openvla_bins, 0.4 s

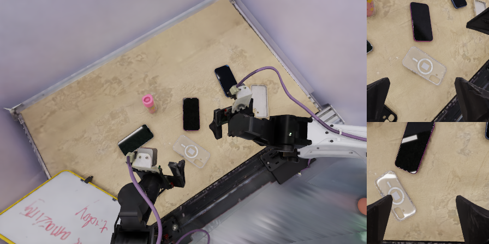R 139 -3 692, -42 -37 83, 90 -31 32, 90. L -50 119 610, 28 -69 67, 93 3 -36, 90. Camera 837, 0 -20 -98

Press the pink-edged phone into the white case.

106 114 154 113 148 139 255 128 128 128 128 128 128 254
